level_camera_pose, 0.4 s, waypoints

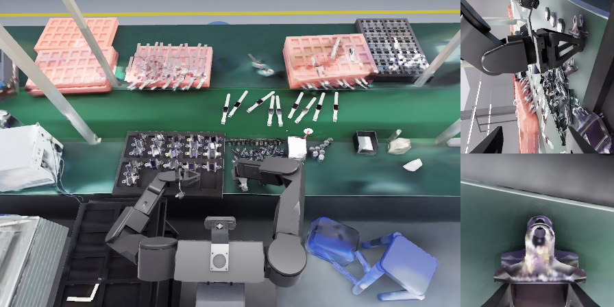R 39 1338 536, 2 99 -13, -99 0 -16, 39. L -188 1211 513, 97 19 16, -18 98 -3, 45. Camera 1352, -2 88 47, 100 2 0
R510835384502599487401500484039 L453803378597519516482598497045

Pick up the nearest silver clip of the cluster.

R509827385501599487401499484050 L453803378597519516482598497046
